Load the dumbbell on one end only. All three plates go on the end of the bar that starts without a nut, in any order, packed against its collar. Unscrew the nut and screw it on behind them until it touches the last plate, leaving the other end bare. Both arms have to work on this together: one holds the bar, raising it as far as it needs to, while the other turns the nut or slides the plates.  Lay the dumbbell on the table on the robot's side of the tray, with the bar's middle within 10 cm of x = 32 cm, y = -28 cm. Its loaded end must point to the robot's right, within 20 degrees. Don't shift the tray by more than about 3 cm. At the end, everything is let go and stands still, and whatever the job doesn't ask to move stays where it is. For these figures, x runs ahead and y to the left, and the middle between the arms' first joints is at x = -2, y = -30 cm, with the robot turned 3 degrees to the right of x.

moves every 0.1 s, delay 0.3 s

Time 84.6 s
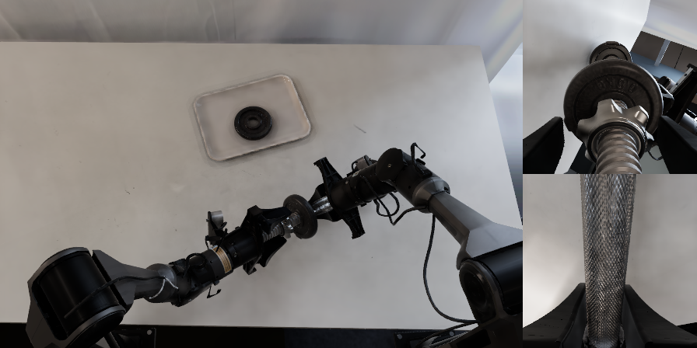C566 R525710326446584498544527414025 L510703315579532553507410544070

L500499501578530552500
L500499500580531553500
L501499500580531553500
L501501499580531554500
L500502499579531554500
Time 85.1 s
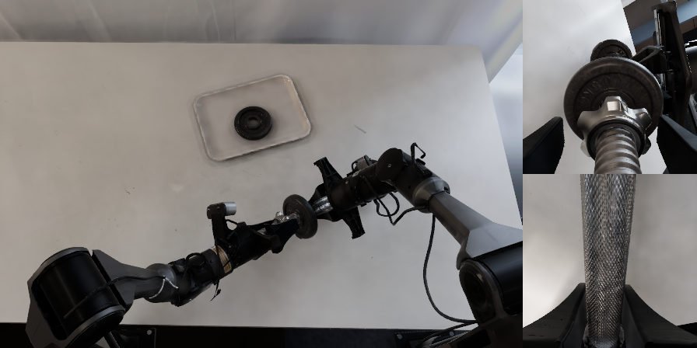C566 R525710326446584498544527414025 L510702316580533551557433453070

L500502500579531554500
L500502500579531554500
L500502500579531554500
L500502500579530554500
L500501500579530553500
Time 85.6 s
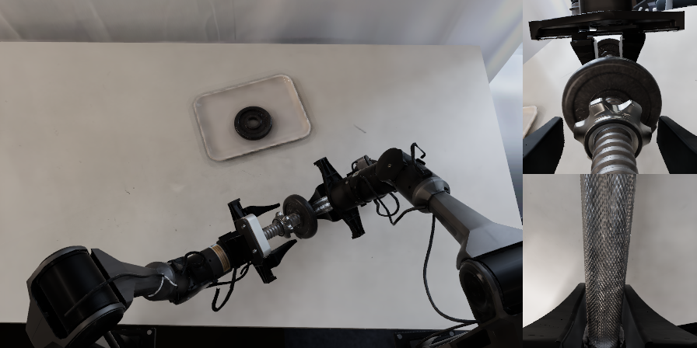C566 R525710326446584498544527414025 L510702316579535551525557422070

L500500501579530553500
L500499501553520536500
L500499501527510518500
L500499502507502505500
L501498502
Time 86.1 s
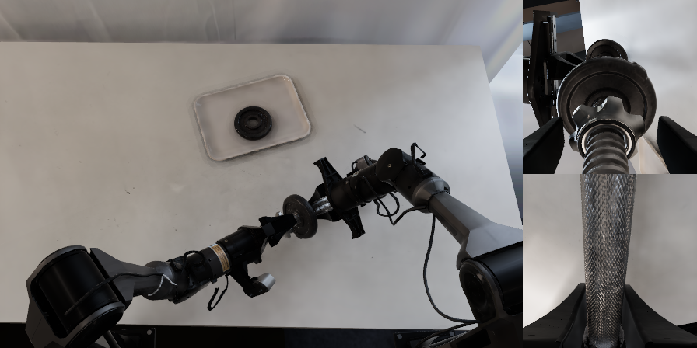C566 R525710326446584498544527414025 L510702315578535552449584519070

L501498502
L501498502
L501498502
hold
hold
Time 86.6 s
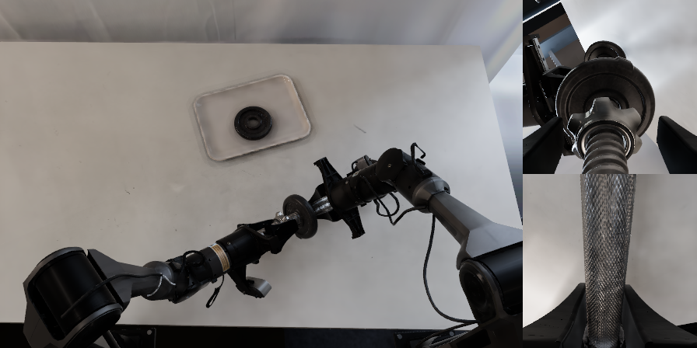C566 R525710326446584498544527414025 L510702315577536553446580526070

hold
hold
hold
hold
L500500499500500500495
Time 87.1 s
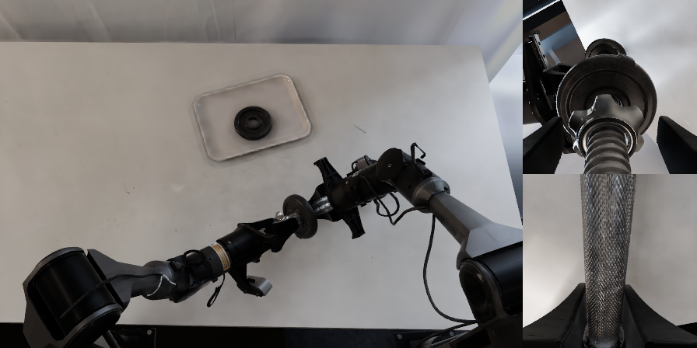C566 R525710326446584498544527414025 L510702316577535553446581525070

L500500499500500500495
L500500499500500500492
L500501500500500500492
L500501500500500500492
L500501500501500500492
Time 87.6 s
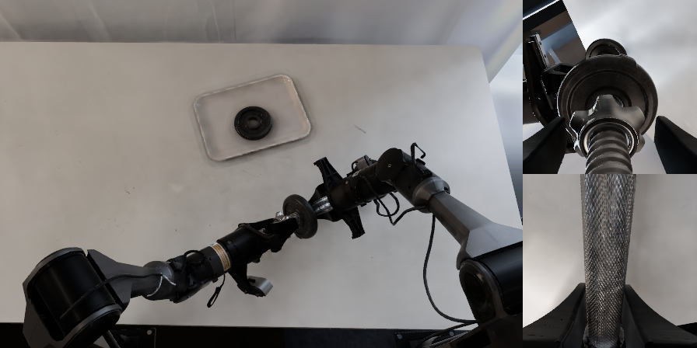C566 R525710326446584498544527414025 L510702315577535553446581524063

L499501500501500500492
L499501500500500500492
L499501500500500500492
L499501500500500500495
L499502500500500500495
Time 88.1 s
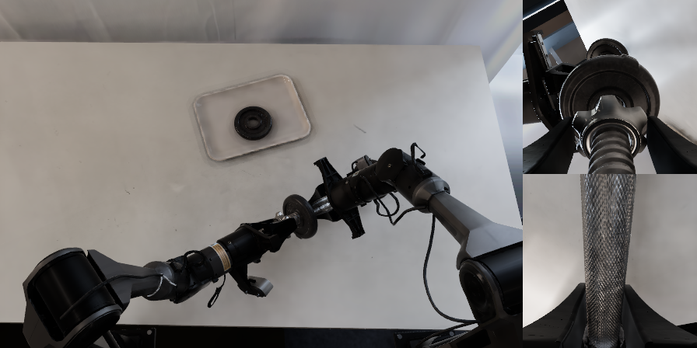C566 R525710326446584498544527414025 L510702315577535553447581525053

L499501500481492487506
L499500499461485474500
L499500499441477460500
L499500499432474454500
L499500499428472451500
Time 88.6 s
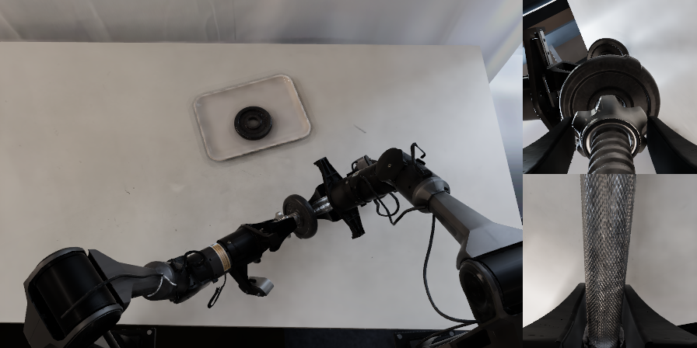C566 R525710326446584498544527414025 L510702315577535553454589508053

L500500500427472450500
L500500500427472449500
L500500500426471449500
L499499499430473452500
L499499498434474454500
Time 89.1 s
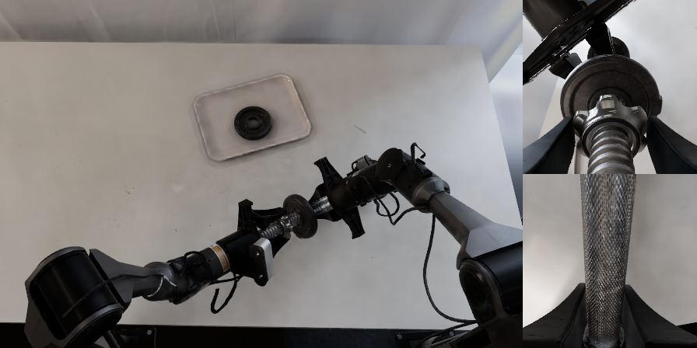C566 R525710326446584498544527414025 L510702315579535551525557422053

L499499499433474454500
L499499499430473452500
L499499499428472450500
L499500499427472450500
L499500500427472450500
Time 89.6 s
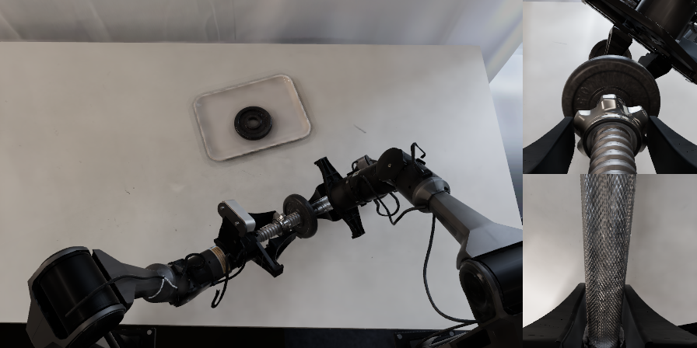C566 R525710326446584498544526414025 L510702315580533551560449438053

L499500500427472450500
L499500500450481467500
L499500500474490483500
L499500500491497496500
hold
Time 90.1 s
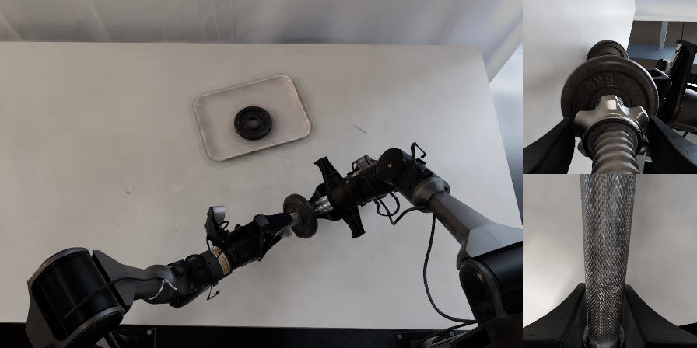C566 R525710326446584499544527414025 L510702315580530553517406528053

hold
hold
L500500500500500501517
L500501500500500500517
L500500500500500500511
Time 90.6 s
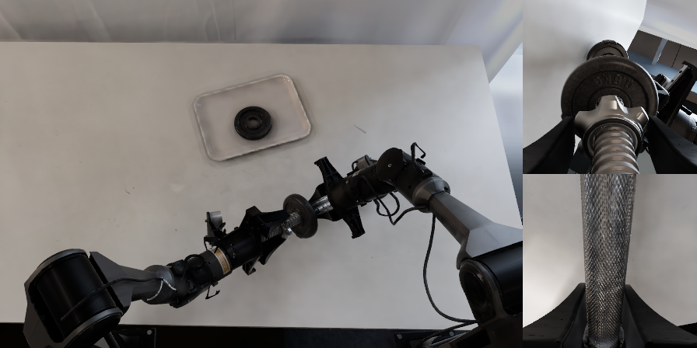C566 R525710326446584498544527414025 L509702315579531553506410543053

hold
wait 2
L501499500526510517500
L501499500552520535500
L500499500572528548500
L500499500579530553500
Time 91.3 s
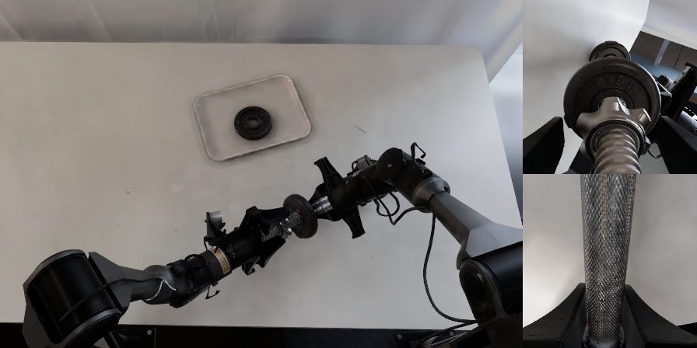C566 R525710326446584498544527414025 L509702315579532553511409539069

L500500500580531554500
L500502499580531555500
L500503498580531556500
L501503498580532556500
L501503498580532556500
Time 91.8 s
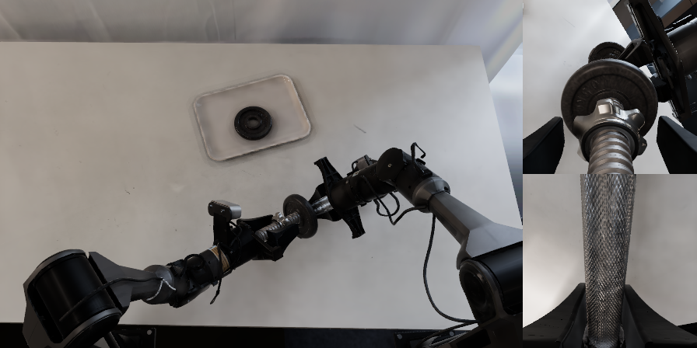C566 R525710326446584498544527414025 L509701316579532552561453436069

L501503497580532556500
L500503498579532556500
L500503498579531555500
L500502498579531555500
L501500499579531555500
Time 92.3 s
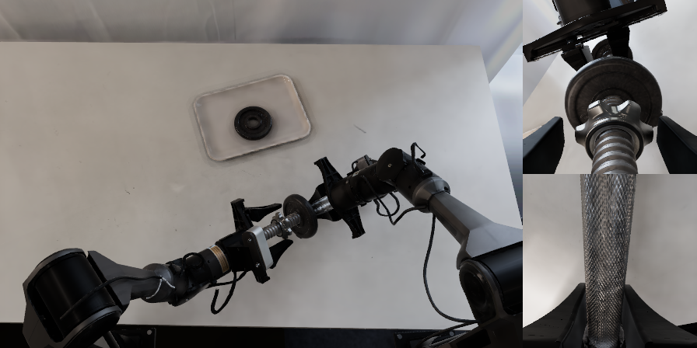C566 R525710326446584498544527414025 L509701315578535552510575435069

L501501499554521537500
L501501499528511520500
L501499500508504506500
hold
hold
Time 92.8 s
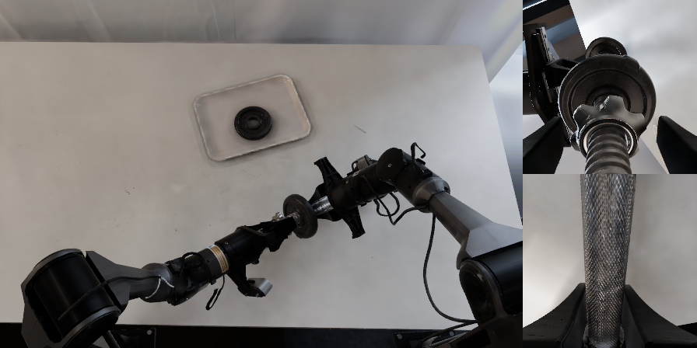C566 R525710326446584498544527414025 L509702315577535554447582523069

L502499500
hold
hold
hold
hold
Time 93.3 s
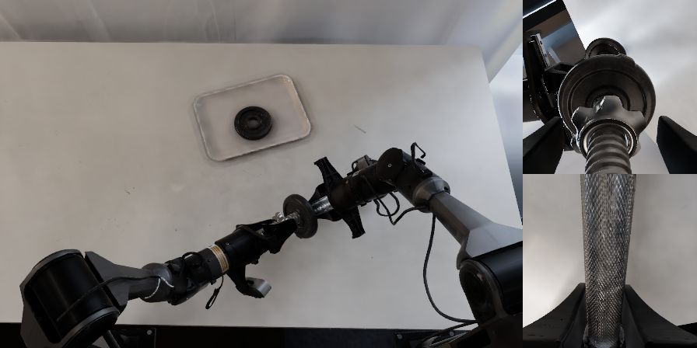C566 R525710326446584498544527414025 L509702315577535554446581524069

hold
hold
L500500500500500500495
L500500500500500500495
L500500500500500500492
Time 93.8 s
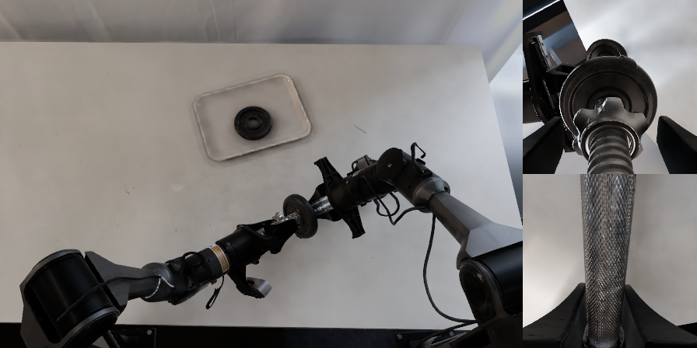C566 R525710326446584498544527414025 L510702315577535553446581524069

L500500500500500500492
L500500500500500500492
L500500499500500500492
L500500500500500500492
L499500500500499500492
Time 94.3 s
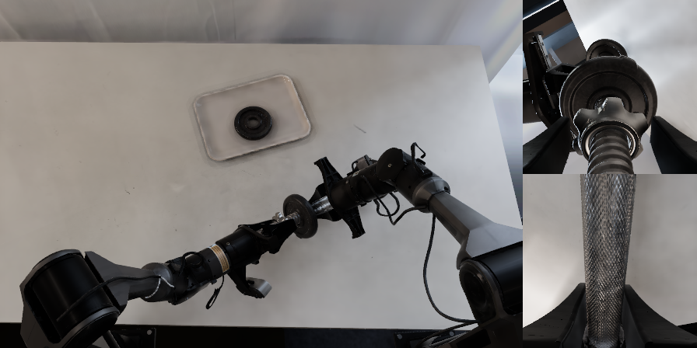C566 R525710326446584498544527414025 L510702315577535553446581524057

L499501500500500500495
L499501500500500500495
L498500500480492486506
L498500499461485473500
L499500499442478460500
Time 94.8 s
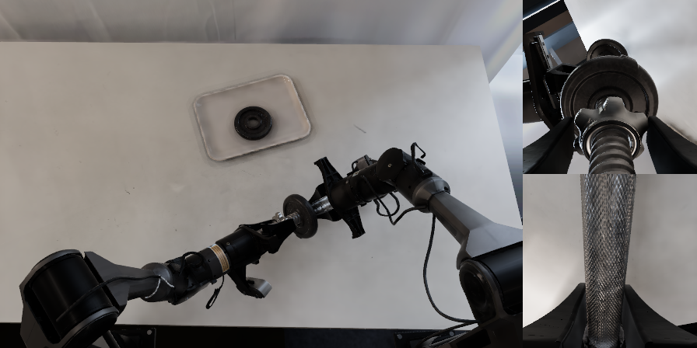C566 R525710326446584498544527414025 L510701315577535553447581524054

L499500499433474454500
L499500499429473451500
L499501499428472450500
L499501499428472450500
L500500500428472449500
